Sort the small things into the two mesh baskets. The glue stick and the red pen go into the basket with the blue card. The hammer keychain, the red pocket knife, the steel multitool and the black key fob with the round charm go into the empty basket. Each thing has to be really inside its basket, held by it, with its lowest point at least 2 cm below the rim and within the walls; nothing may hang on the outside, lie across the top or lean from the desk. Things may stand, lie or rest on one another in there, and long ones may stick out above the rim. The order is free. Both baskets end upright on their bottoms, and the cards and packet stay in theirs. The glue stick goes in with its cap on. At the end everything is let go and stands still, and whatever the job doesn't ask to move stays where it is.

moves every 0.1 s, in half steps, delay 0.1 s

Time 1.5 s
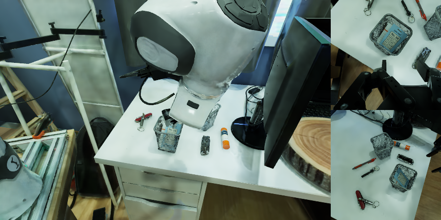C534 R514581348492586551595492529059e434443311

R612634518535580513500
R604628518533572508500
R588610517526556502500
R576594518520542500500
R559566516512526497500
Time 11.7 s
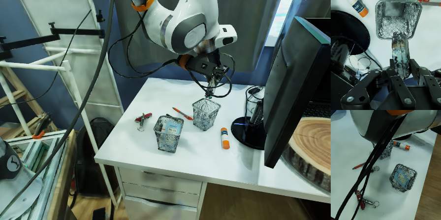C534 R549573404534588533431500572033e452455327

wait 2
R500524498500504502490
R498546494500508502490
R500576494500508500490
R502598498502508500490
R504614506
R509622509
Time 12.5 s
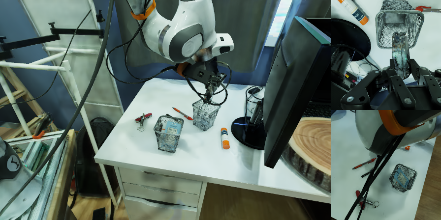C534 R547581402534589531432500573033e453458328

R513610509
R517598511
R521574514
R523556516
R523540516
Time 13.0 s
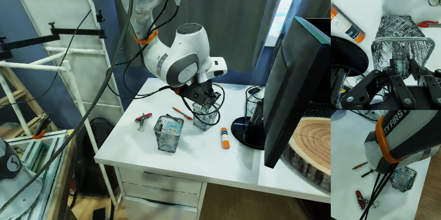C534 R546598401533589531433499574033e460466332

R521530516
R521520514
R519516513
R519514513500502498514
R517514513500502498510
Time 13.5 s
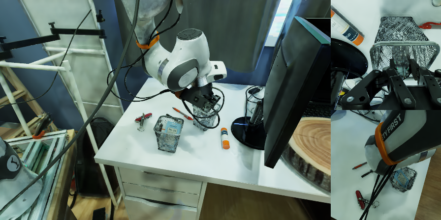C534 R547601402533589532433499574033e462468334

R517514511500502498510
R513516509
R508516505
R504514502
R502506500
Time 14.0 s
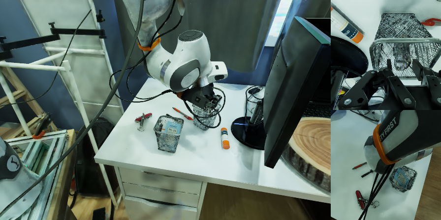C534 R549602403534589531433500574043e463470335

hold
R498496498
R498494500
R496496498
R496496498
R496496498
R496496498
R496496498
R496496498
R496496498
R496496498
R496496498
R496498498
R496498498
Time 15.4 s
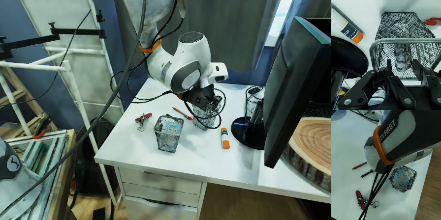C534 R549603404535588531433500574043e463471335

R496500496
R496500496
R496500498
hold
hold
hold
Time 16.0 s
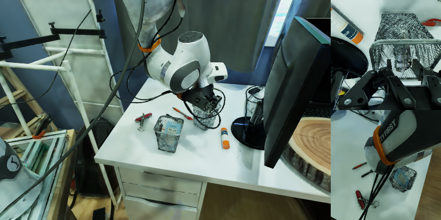C534 R549603403534589531433500574043e463470335

hold
R500484500
R500466500
R500440500
R496420498
R468408502
R440404505
R393430512491496511500
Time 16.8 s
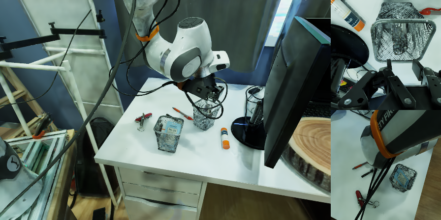C534 R549591405536588532433500574043e458464333

R353458517483490519500
R329490523468478532500
R323508522457468541500
R335520521445462546500
R351528519441456547500
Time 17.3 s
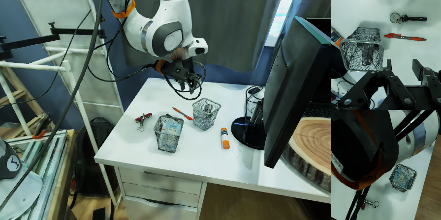C534 R521586409518596520425500566043e445454334

R369536524437454543500
R382544529435452541500
R392556534433450537500
R397570540430450535500
R411576541434454531500
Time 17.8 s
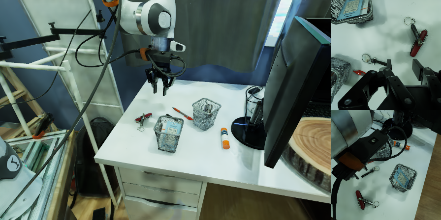C534 R492590410492597479410502543043e442457343

R423580540438458527500
R444578534450468522500
R460574529459474517500
R482562521475484514500
R495548516487490511500
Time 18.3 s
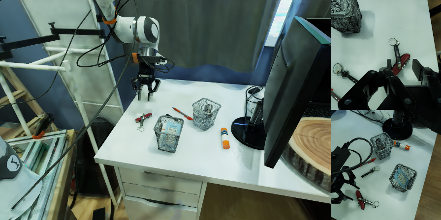C534 R476601412490583444402503522043e444473360

R507530514495496508500
R511516511496496506500
R511510513498496506500
R507508514498496506500
R505510512498496506500
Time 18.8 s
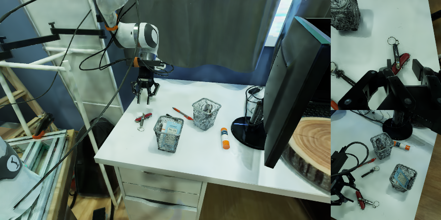C534 R475604413490580441402503520043e445479364

R505512510498496506500
R503512510498498506500
R503510510
R501506508
R498502506
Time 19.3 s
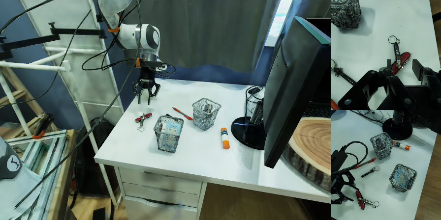C534 R476606414489579440402500519043e446481365

R498498504
R498496500
R498496498
R498496498
R498496496
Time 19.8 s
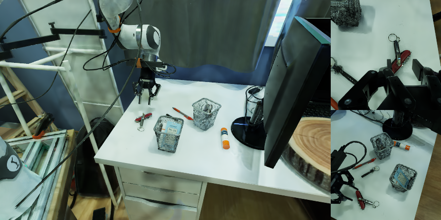C534 R476606415489579440402500519043e446483365

R496496496
R496496496
R498496498
R498496498
R498496496
R495512488500494500500
R492526481500488500500
R492542471502486498500
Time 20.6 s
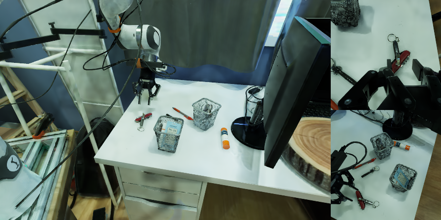C534 R476607414488579440402499519043e446483365

R494556468502484496500
R498558470504486496500
R502554474504490496500
R505544482504492496500
R507536489504494496500
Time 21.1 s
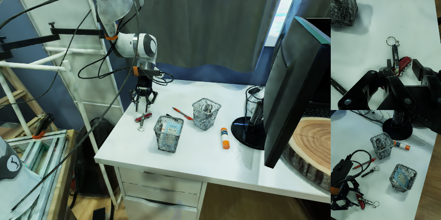C534 R473614409490578439401498514043e446483366

R508530495506494496500
R508526499506494496500
R508524501506494496500
R508520503504496496500
R508518503504496496460
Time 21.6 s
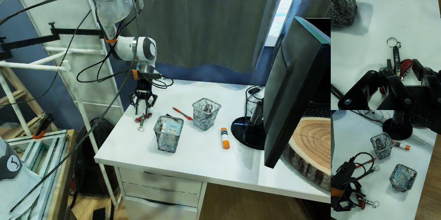C534 R473616407491578439401498513043e446483366

R508516505504496496460
R508516505504496496461
R506516504504496498471
R504514502502498498481
R502510502502500500488
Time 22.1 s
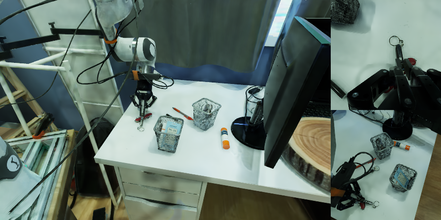C534 R474617407493579439401499511012e446483366

R500510502502500500488
R500510502502500500488
R500510502
R500510502
R500510502
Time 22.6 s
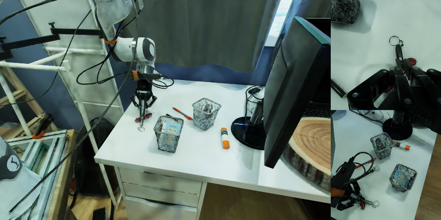C534 R474617407494579439401500510012e446482365

R500510502
R500510502
R500510502
R500510502
R500510502
R500510502
R500510502
R500510502
R500510502
R500510502
R500510502
R500510502
R500510502
R500510502
R502486502
R504462502
R518418503506506500490
R528376502508510499490
R550338500522526496490
R562314493532542498490
R579314482544558493490
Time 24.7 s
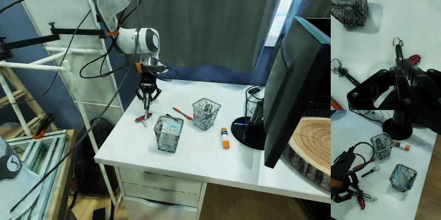C534 R481606410493583445401502516012e446476360

R592326475553566488490
R606350466555572480490
R609370460554574476490
R615392455550574470490
R617406455548574466490
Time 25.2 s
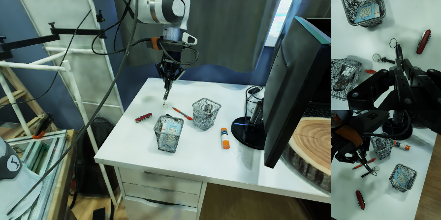C534 R506580408490598481416502554012e445457341

R623422455543574463490
R627432454539574461490
R617450457533568461490
R607462462529564464490
R582482470522554468490
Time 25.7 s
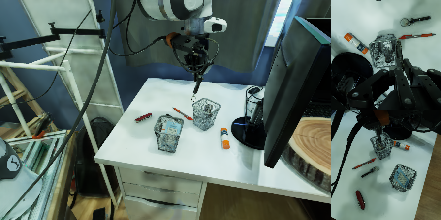C534 R535569399515599507448502585012e442451331

R562494477516546473490
R533504487511532481490
R516510499507520489490
R506506502504512496490
R504498502502508498490
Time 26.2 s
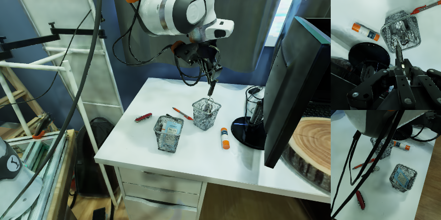C534 R545571396532594511468500595012e442451331

R504492500
R502488500
R502490500
R500490500
R500490500
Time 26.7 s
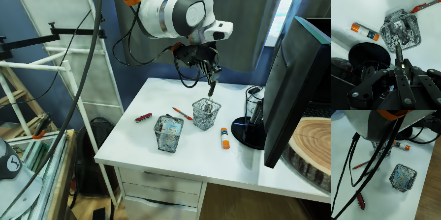C534 R545571396533594511470499595012e442451332

R500490500
R502490498
R502490498
R500492498
R498496498
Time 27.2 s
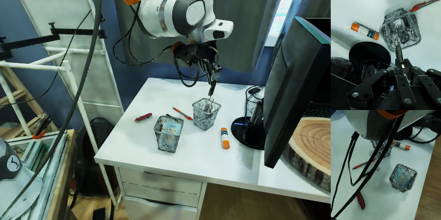C534 R546570396533594511471499596012e442451332

R496500498
R496502496
R496502498
hold
hold
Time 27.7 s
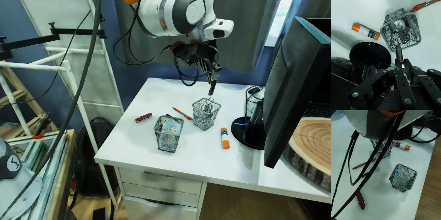C534 R546570396533594510471500596012e442451332

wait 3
R500522500
R500546500
R500578500
R500606500
R504624504
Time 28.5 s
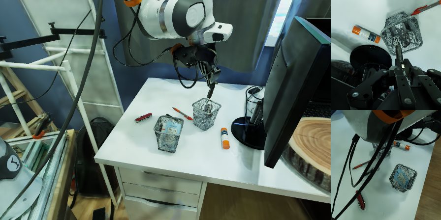C534 R545574395532594509471500596012e443452333

R506630506
R508620505
R511604507
R515578509
R517558511504498496490
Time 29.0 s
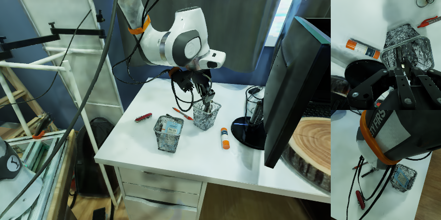C534 R543594394530595509471501596012e450460339

R519540511504498496490
R519528511504498494490
R517520509504500494490
R515516509504500494490
R513514507504500496514
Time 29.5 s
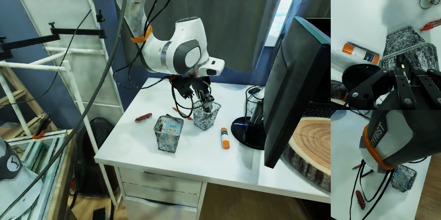C534 R544599395530595508471501596012e453464341

R513512507504498496510
R515512507504498496510
R512514505
R508512501
R504508502
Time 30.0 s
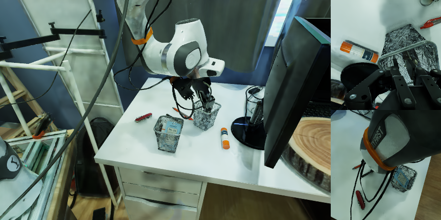C534 R545600395532594510471500596022e453465342

hold
hold
R500496500
R498496498
R498498498
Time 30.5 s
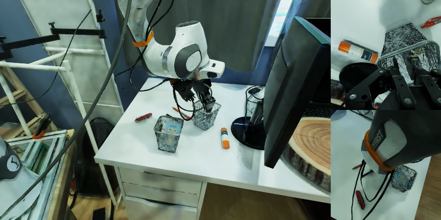C534 R546601396533594510470500596022e454466342

R498498496
R498498496
R496498498
R496498498
R496498500
R496498500
R496498500
R496498500
R496498500
R496498498
R496498498
R498498498
R498498496
R498498496
R498482496
R496464498
R494440498
R492422497
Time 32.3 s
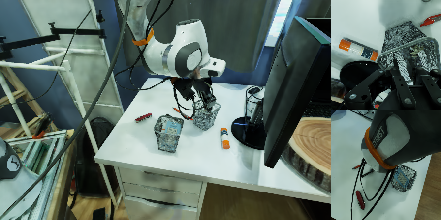C534 R546599396533594511471500596022e453464341

R464414507498500502527
R437414517498500502527
R392448534493494517524
R359480547490490529515
R342514554482484548506
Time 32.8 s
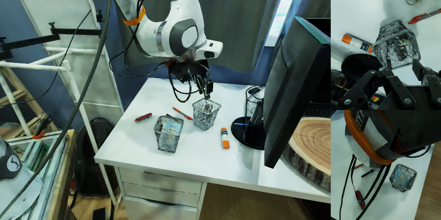C534 R538585400530595510469500595046e446456338

R342536556477478562500
R354552555473472570500
R372560560472470574500
R387576565468470575500
R391592570466472575500
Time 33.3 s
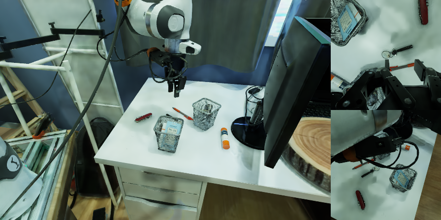C534 R507589407492599493455503589049e445457340

R403602572465474571500
R413606571467476565500
R433602563474482552500
R446594554479486542500
R467576543488492527500
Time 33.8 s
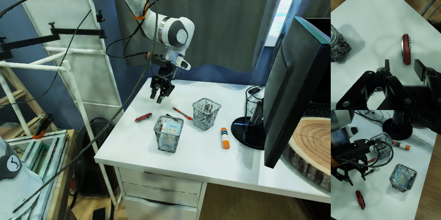C534 R488602413460585467441503580049e455478354

R480558534495496516500
R492536529501500510500
R496520522503500508500
R496512520502500506500
R493512519502500506500
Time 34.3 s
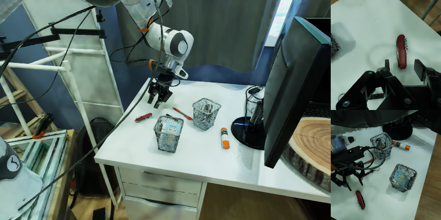C534 R485609416455581462438502579049e458489359

R491514517500500506500
R491516515500500506500
R493516515
R497516510
R500510506
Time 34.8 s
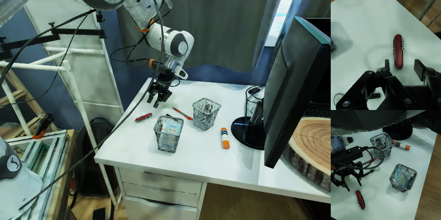C534 R484609418453580463438500579049e458491360

R504504500
R504498498
R504496498
R502494498
R500496498
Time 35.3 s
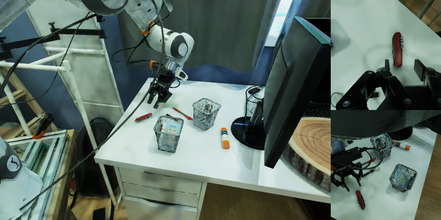C534 R484611418452580463438500579049e458493361

R498498496
R498498496
R498498496
R498498496
R498498496
R491512493
R485526489500502500500
R479542486
R477556486
R481558489
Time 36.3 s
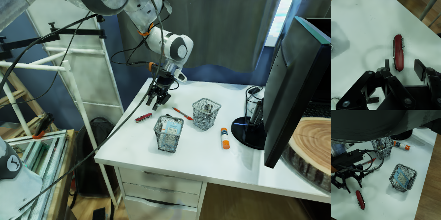C534 R482613416452579462438500579049e458493361

R483558491
R488548497
R492538501
R496530504
R498524506504502496500
